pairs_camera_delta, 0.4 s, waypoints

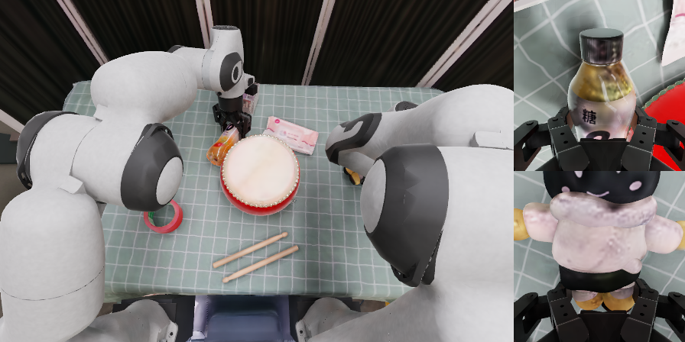R 319 0 880, -1 37 93, 34 88 -34, 63. L -79 -121 923, 0 73 69, 83 38 -41, 61. Camera 848, 1 -37 -93

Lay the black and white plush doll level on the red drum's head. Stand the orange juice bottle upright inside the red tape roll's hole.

R: position x=-37 y=-26 z=-79 grip=-40 | L: position x=-29 y=-11 z=-65 rotation rx=+6.2 ry=+8.7 rz=+0.6 grip=-40
